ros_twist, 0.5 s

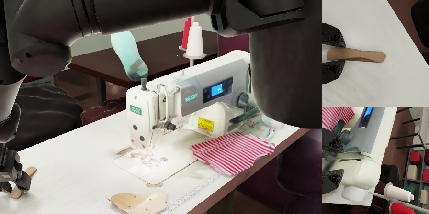R 278 -441 246, 76 32 -57, 40 -92 2, 33. L 543 363 11, 39 -38 -84, -70 -71 0, 26. Camera -257 693 570, 63 -67 -39, -73 -68 0

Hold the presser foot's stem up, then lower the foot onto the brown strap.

right_twist: {linear: {x: -0.018, y: 0.085, z: -0.078}, angular: {x: -0.02, y: 0.09, z: 0.14}}
right_gripper: {position: 0.032}
left_twist: {linear: {x: 0.000, y: 0.000, z: 0.000}, angular: {x: 0.00, y: 0.00, z: 0.00}}
left_gripper: {position: 0.000}
